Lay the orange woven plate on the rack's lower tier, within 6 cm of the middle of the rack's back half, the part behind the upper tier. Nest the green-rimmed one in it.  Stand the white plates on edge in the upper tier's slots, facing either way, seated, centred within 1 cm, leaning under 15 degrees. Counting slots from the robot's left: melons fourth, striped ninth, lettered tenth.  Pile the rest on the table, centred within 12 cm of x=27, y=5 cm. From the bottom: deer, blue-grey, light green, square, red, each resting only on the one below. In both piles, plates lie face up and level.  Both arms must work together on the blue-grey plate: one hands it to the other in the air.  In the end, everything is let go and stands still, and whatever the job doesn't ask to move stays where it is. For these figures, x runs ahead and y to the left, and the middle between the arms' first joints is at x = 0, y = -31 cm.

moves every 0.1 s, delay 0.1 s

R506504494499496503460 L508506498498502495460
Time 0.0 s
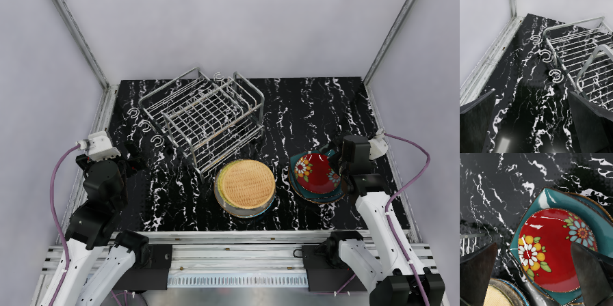C560 R585703362525561575566547441086 L424671350472519594595492530087

R512508487498493506460 L516511496496504490460
R519513478498488510460 L526519493494506484460
R519515473498482512471 L532523491493506480471
R513518470498476514476 L535525489491506476476
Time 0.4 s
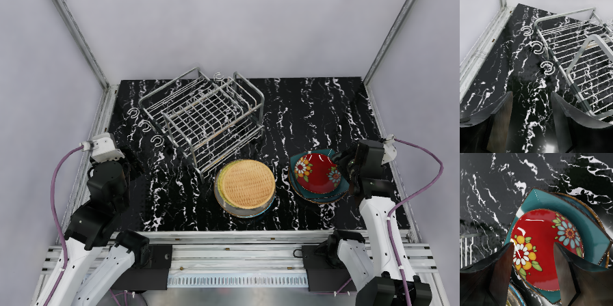C560 R594706357519564574561551440033 L430676349481526595596483523034

R507519469499471515487 L535526489490504475487
R495514479500472512500 L523520492492501481500
R490514481502471513500 L526521491492502480500
R489511483504471513500 L530523490491503479500
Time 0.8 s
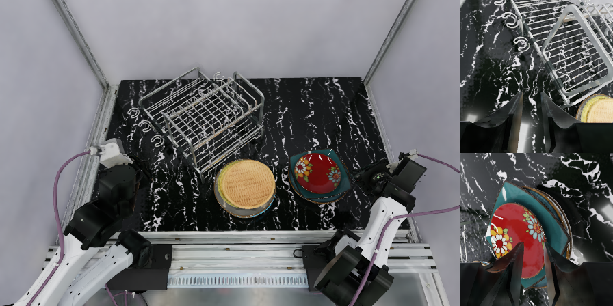C560 R601712349499569572561557446020 L440682346493535593592466519021

R492505487505477510500 L526520492492502483500
R495502491505480509500 L530522490491504481500
R492498497506479508500 L532523489490503480500
R495492500507483505500 L528521491492503483500
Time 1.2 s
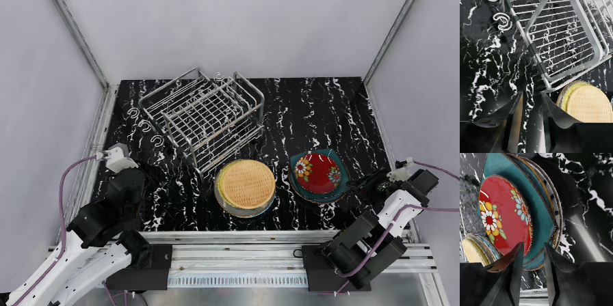C560 R600718344480570569560564453020 L447686344503541591587454518021

R495495503505486506500 L532521488491504482500
R490496506504487506500 L533521488490504480500
R491494508504489506500 L528517490492503483500
R491496509502490507500 L532519488491504481500
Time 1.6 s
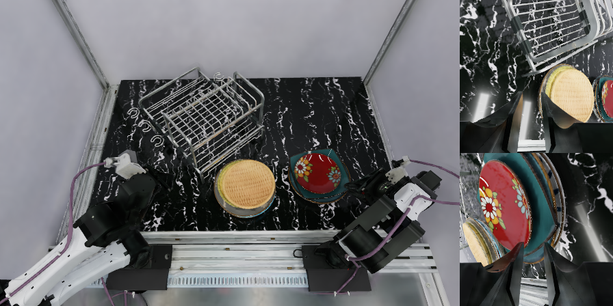C560 R599721344466568565560569459020 L457694339517548586578441517021

R489496510502491507500 L536516488491504479500
R491494510502492506500 L532512490493503481500
R491494510502493506500 L535511489492503479500
R493494510502493505500 L538511488492503477500
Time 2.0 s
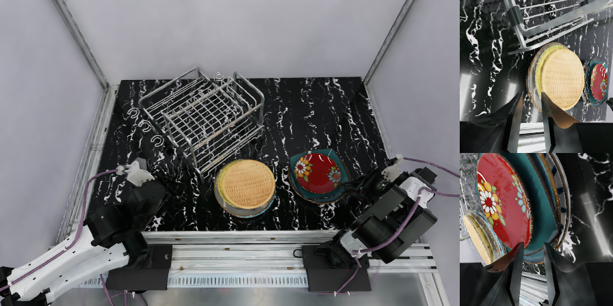C560 R597723345459568561559571461020 L465700335528551581570431519021

R493493509502494505500 L533509490493502480500
R494492507503495504500 L536510488492503479500
R496490506504497503500 L538508488492503476500
R497489506504498502500 L533505490494503479500
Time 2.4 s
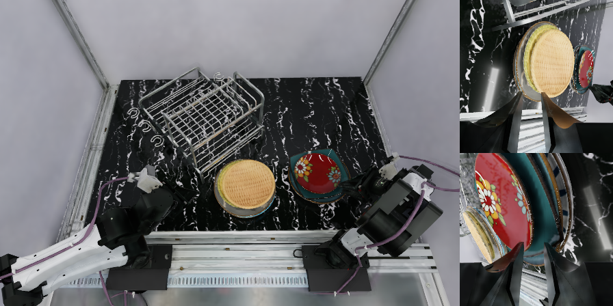C560 R596724345455568558558571461020 L474705331540552576559422523021

R497489506504498502500 L536507487492504477500
R497489506504498502500 L539504486491503475500
R497489506504498502500 L542507486490504472500
R498489506504498502500 L542509486489505471500
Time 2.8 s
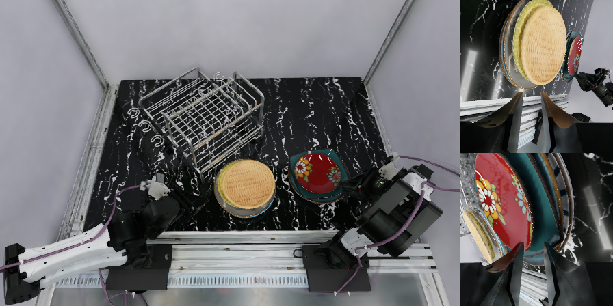C560 R596724345455568558558571461020 L483712326552551568546416527021

R498489506504498502500 L537504494489503472500
R498490505504498502500 L535497499490502474500
R497492503503498502500 L531492504492501480500
R497493503503498502500 L526490509494499485500
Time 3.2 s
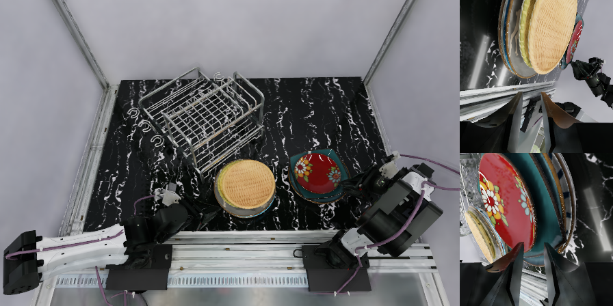C560 R596723346455567559559572463020 L490719324561550562535413536021

R497493503503498502500 L520487509497499489500
R497493503503498502500 L516487509498499492500
R497493503503498502500 L514487509499499495500
R498493503503499502500 L514487510500498496500
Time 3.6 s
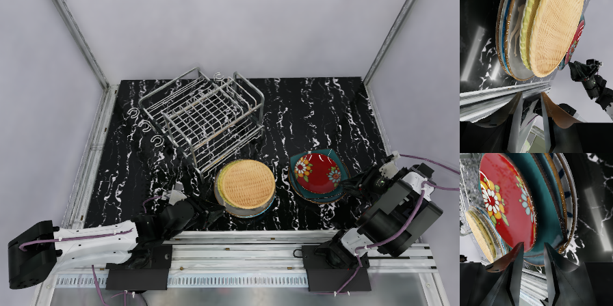C560 R596723346455567559558572463020 L494722325562552559532415541021

R498493503503499502500 L514486510500498497500
R498493503502499502500 L515483511501498496500
R498493503502499502500 L515482512501498497500
R498494503502499502500 L514483512501498497500
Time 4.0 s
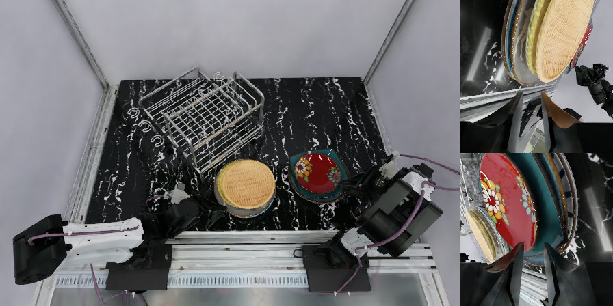C560 R596723346454567559558572463020 L495723326559555558535417543021

R498494503502499501500 L512483511501498496500
R498494503502499501500 L510484509501498496500
R498494503502499501500 L508484508501498495500
R498494502502499502500 L509483507502499495500
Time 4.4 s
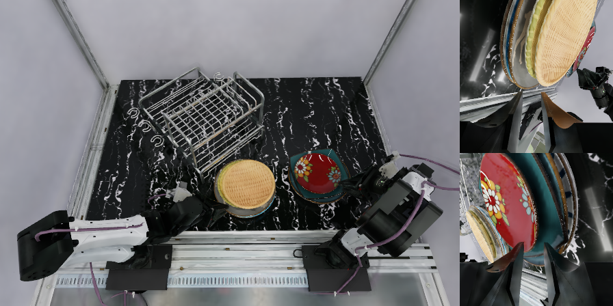C560 R596723346454567559558572463020 L496724327558558558537418544021

R498494502502499502500 L508483507502499495500
R498494502502499501500 L508483507502499495500
R499494502 L508483507502499495500
R499494502 L508483507501499495500
R499494502 L508483507501499495500
R499494502 L509483507502499495500
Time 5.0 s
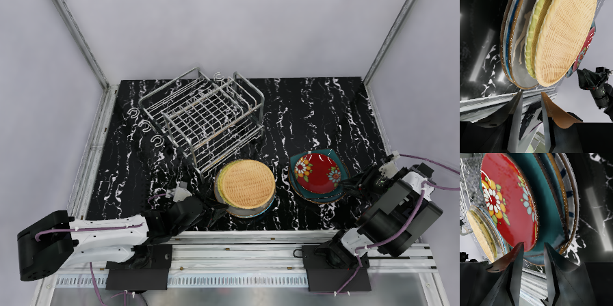C560 R595722346454567559558573463020 L496724327558557558537418545021

R499494502 L509483506502499495500
R499495502 L509484506502499495500
R499497502 L509483506502499495500
R499498501 L508483506502499495500
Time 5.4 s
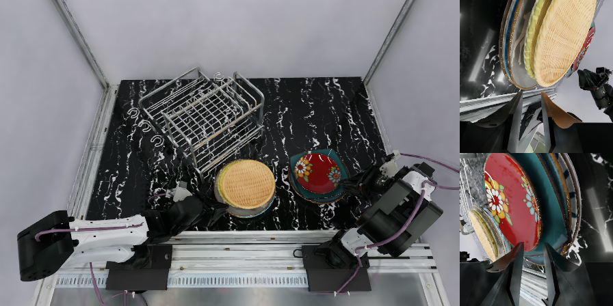C560 R595721347454566559558573464020 L496724327558557558536418545021

L509483506502499495500
L509484506502499495500
L509483506502499495500
L509483506502499495500
L509483506502499495500
L509483506502499495500
L509483506502499495500
L508485506502499495500
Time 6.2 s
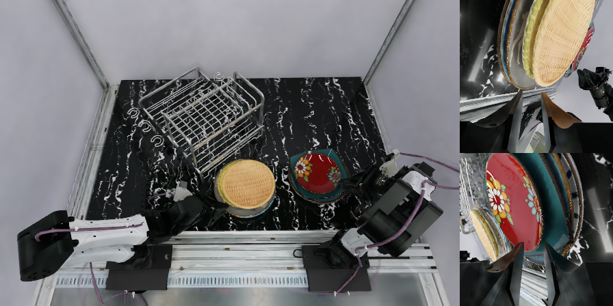C560 R595721347453565559558574465020 L497723328558557558536418544021

L506489505501499496500
L505489505501499496500
L505489505501499496500
R500503501499500502500 L506491506501499497500
R501507502497499504500 L506495507500498499500
R501510503496499506500 L507498508499498500500
R501514504494499507500 L508499509499498501500
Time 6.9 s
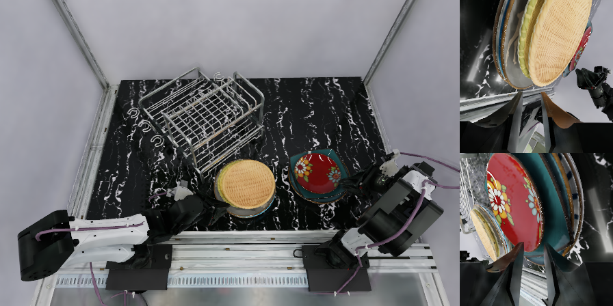C560 R596722348452565558557574464020 L497723328557558558537418545021

R498514503494498507500 L508499510499498501500
R496513504494497506500 L509498511499498501500
R495512506495496505500 L509497511500498500500
R493512505495495505500 L509497510500498500500
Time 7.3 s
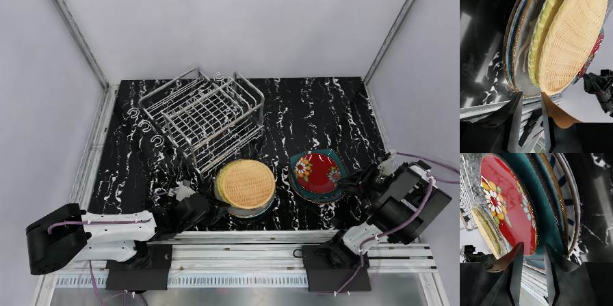C560 R595725349447565554554575462020 L498727329553562557541422547021

R495509503496496504500 L507495508
R495508503497497503500 L506492507501498497500
R495507503497497502500 L506489507501498496500
R494508503497496502500 L506489506501498496500
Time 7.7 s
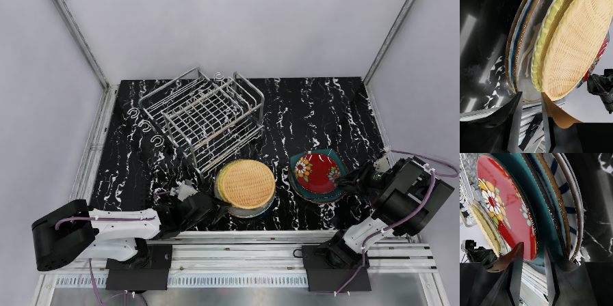C560 R593726350442565550553576463020 L498729330551564557542424549021

R493509504496496503500 L506489506501499496500
R494509503496496503500 L506489506501499497500
R495508502497497502500 L506489506502499497500
R497506501498499502500 L506490506501499497500
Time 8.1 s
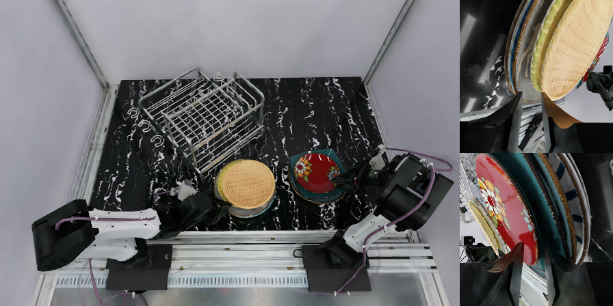C560 R591728352439565545554576465020 L499728330551564557542423549021

R498505499 L505491505501499497500
R499505499 L505491505501499497500
R499505499 L505491505501499497500
R499505499 L505491505501499497500
R499505499 L505491505501499497500
R499505499 L504492505501499497500
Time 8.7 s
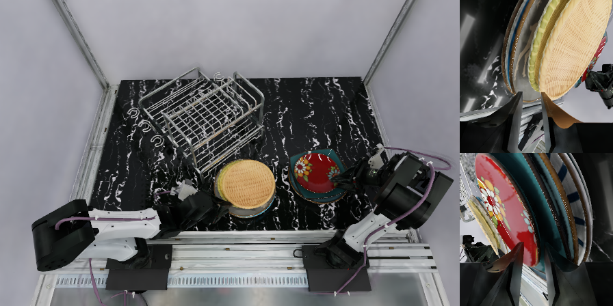C560 R591728352438565545554576465020 L499728331552564557541423549021

R498504499 L503494504
R499503499 L502497502
R499503499 L502498500
R499503499 L502498500
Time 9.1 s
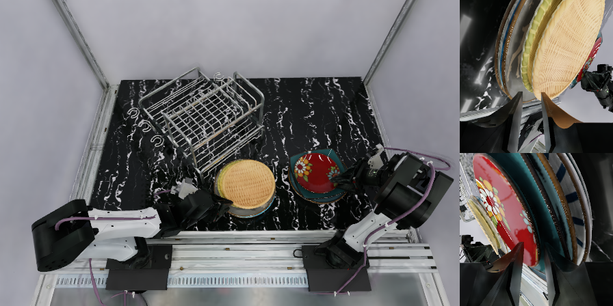C560 R591728352438565545554576464020 L499727331552563558540422548021

R499503499 L502498500
R499503499 L502498500
R499503499 L502498500
R499502499 L502498500
R499502499
hold
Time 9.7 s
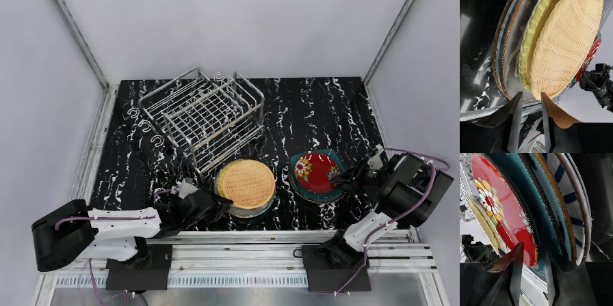C560 R591729352438564544553577464020 L500726332552562558539422548021

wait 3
R499501499
R499501499
R499501498
R499501498
R498501498
R499501498499500500479 L502501502
R499501498498500500479 L504502504499499502500
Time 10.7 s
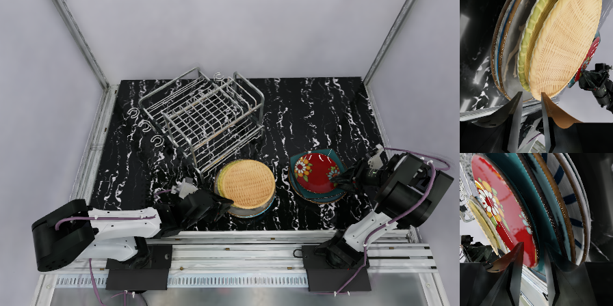C560 R591729352438564545554576464016 L500726332552562558539422548021

R498501498498500500488 L506502507
R498501498498500500493 L507501509
R499496498500501503493 L506503509499498502500
R498490498502502506493 L504505509499498503500
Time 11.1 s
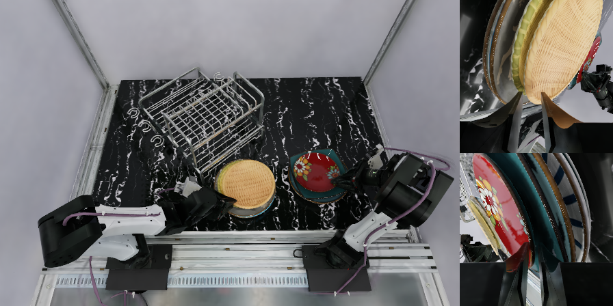C560 R591729352438564545553577464008 L503727333551564558540423549021

R498485499503504508493 L504504509499498503500
R497481499504504510493 L502504509499498502500
R497479499505504510493 L500505508499498502500
R498480499505504509493 L499505506499498502500
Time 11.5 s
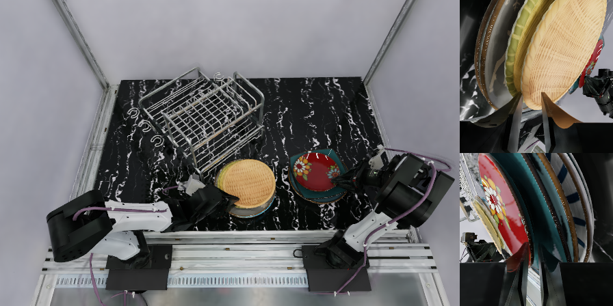C560 R591727352437562546550579464007 L505727335550565557541424550021

R497479500505503509493 L499504505499498502500
R497477501506503510493 L499504505499498502500
R496476502506504510493 L499505506499498503500
R497476502507504510493 L499505506499498503500
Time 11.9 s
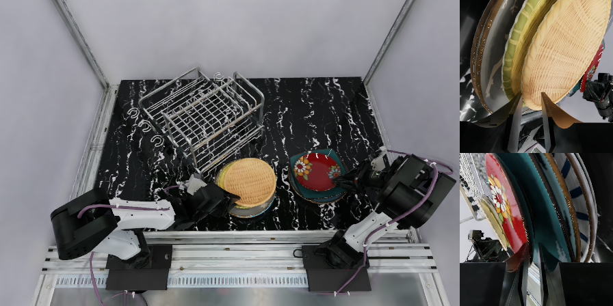C560 R591725351435558549545581464007 L506728336549566557541425551021

R498478503506503508493 L498504505500498503500
R498480503506502507493 L495504504
R498482503505502506493 L494504503
R498483503505502505493 L494504503
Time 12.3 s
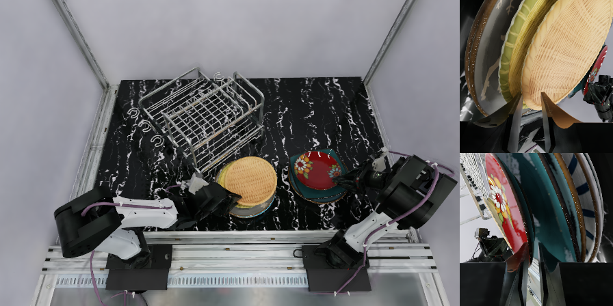C560 R590724351434555550543583465007 L507728337549566557542425551021

R499483503504502505493 L494504503
R499483503504502505493 L494504503
R499483503504502505493 L494504503
R499483503504502505493 L494504503
R499484503505502504493 L495504503
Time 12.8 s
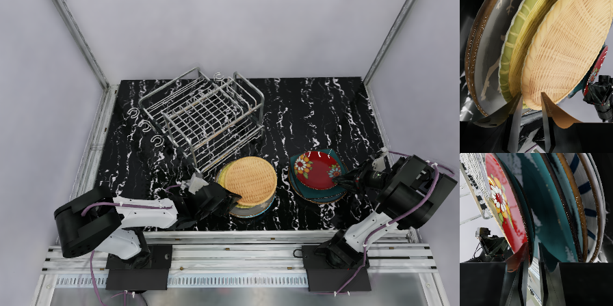C560 R590724351433555550542583464007 L506728337548566557542425551021

R499484504505502504493 L495504502
R500484504505502504493 L496503501
R499484504505502504493 L496503501
R499484504505502504493 L497503501
R499484504505502504493 L497503501
R500484504505502504493 L497503500
R500484504505502504493 L497503500
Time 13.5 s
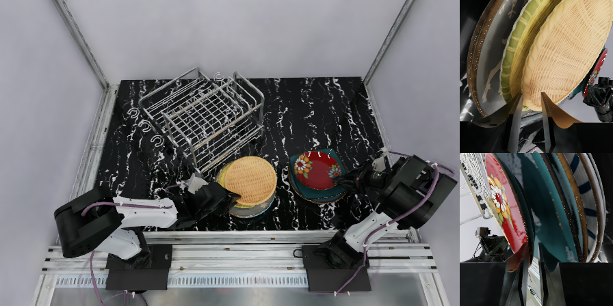C560 R590724351433555550542583464007 L506728337548566558541425552021

R500485503504502504493 L497503500
R500486503504502503493 L497503500
R500486503504501503493 L497503500
R500487503504501503493 L497502500
